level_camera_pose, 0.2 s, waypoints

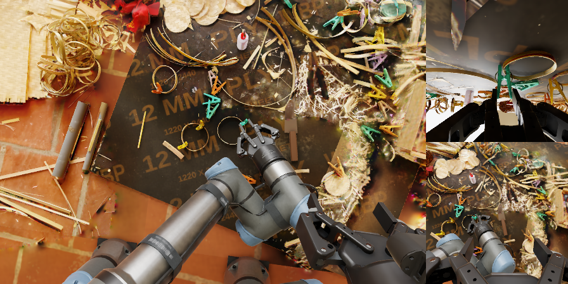R 169 341 -84, 6 88 48, 99 -1 -12, 88. L 62 701 56, -37 61 70, -87 3 -50, 25. Camera 763, -6 100 1, 100 6 0
R542585229506588548599499488088 L515675264463561570413503450025

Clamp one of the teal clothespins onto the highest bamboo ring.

L515677264462561570413503450033
